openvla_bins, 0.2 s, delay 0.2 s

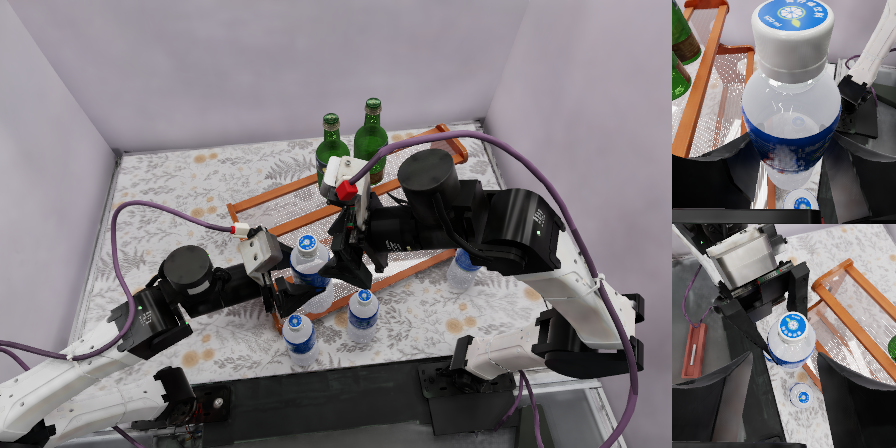R -11 36 581, -89 9 45, 18 -83 53, 60. L -36 78 675, 93 -27 25, 36 78 -52, 53. Camera 953, -2 -54 -84

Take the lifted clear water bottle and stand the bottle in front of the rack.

122 129 131 128 128 127 166 128 128 128 128 128 128 34
